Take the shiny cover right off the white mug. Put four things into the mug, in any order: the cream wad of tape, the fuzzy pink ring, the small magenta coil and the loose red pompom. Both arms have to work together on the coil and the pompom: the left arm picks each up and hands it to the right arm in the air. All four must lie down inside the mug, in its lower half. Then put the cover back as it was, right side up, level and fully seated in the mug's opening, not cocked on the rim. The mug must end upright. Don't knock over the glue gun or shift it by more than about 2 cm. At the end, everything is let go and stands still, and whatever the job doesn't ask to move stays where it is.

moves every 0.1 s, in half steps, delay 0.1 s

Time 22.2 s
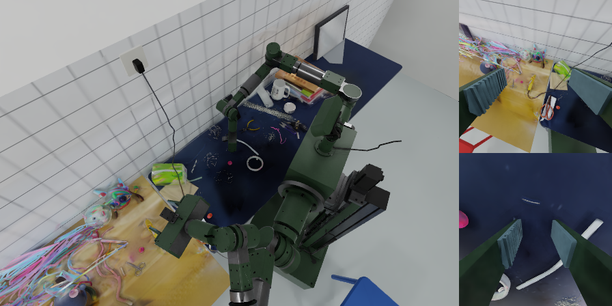C558 R504787439500600500502500600031e552687501 L447679309434564539548497588086e506660204

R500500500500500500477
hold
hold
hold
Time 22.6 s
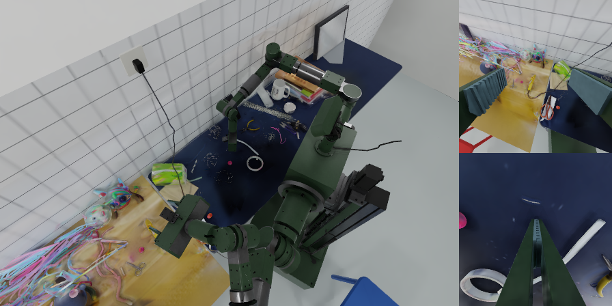C558 R504787439500600500503500600000e553686502 L447679309434564539548497588086e506660204

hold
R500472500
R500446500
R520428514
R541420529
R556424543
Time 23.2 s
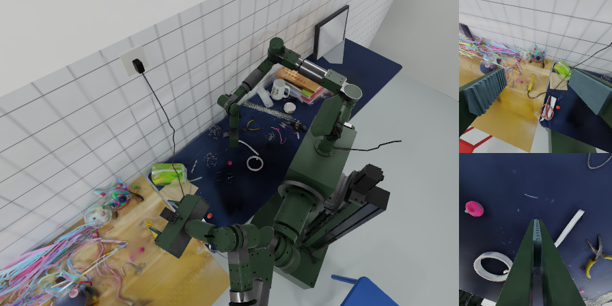C558 R508774442500600500502500600000e557679505 L447679309434564539548497588086e506660204

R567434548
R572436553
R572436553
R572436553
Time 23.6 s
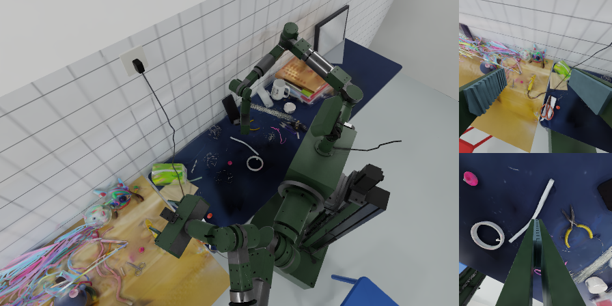C558 R523761452500600500502500600000e572669516 L447679309434564539548497588086e506660204

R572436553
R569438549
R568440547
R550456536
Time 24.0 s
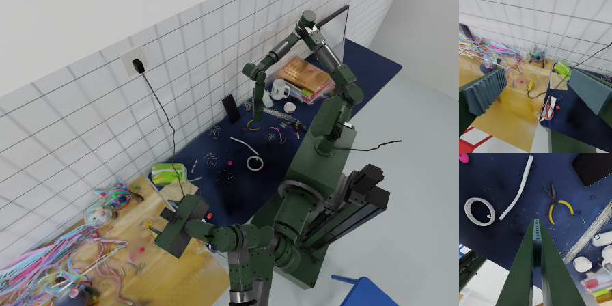C558 R538748462500600501502499600000e588662524 L447679309434564539548497588086e506660204

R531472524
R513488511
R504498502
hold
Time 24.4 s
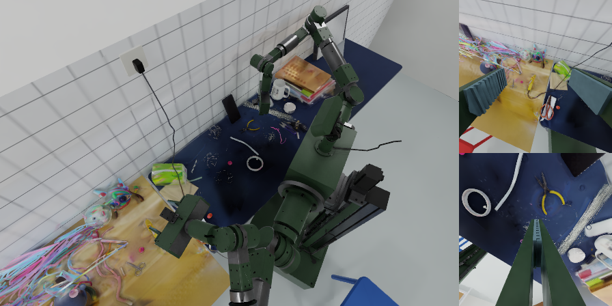C558 R542744465499600500503500600000e596660528 L447679309434564539548497588086e506660204

hold
R500500500500500500540
R500500500500500500540
R500500500500500500540
R500500500500500500525
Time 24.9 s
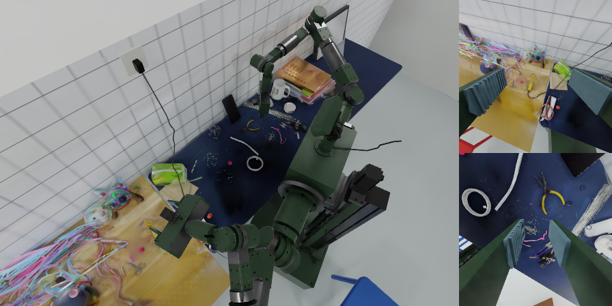C558 R542744465499600500503500600049e596660528 L447679309434564539548497588086e506660204

R500500500500500500509
hold
hold
hold
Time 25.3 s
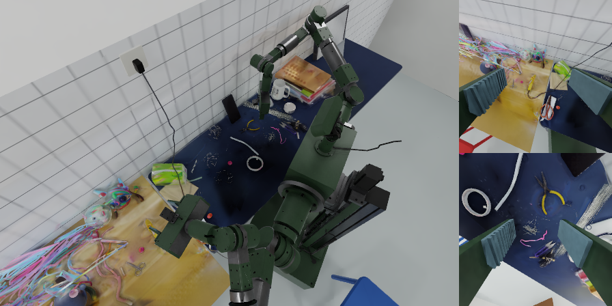C558 R542744465499600500503500600057e593661526 L447679309434564539548497588086e506660204

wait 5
R487504494500496500500e485502495
R453518477502488499500e444510478
R413538450502478499500e397522453
R386560419502468499500e361540428
R374576389502460499500e345558402
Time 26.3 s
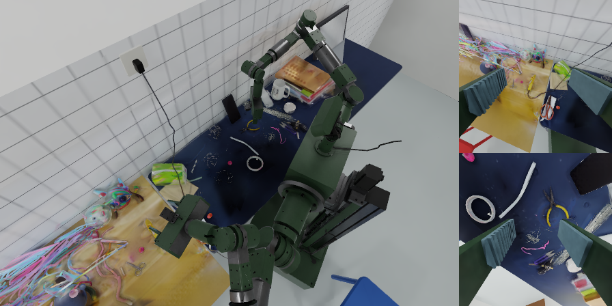C558 R526751456500600502488498599057e577665517 L447679309434564539548497588086e506660204

R379588363501458497500e346572380
R399590348499460498500e364578372
R423582350497462499500e394576375
R450566374497470499500e425562396
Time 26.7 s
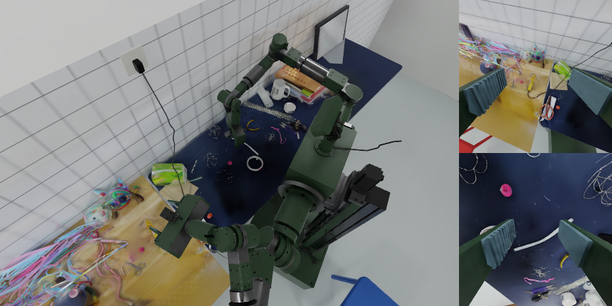C558 R503769427500600501459499591057e551678496 L447679309434564539548497588086e506660204

R474540418497482499500e458538434
R492516467500494500500e484514474
R499504494
hold
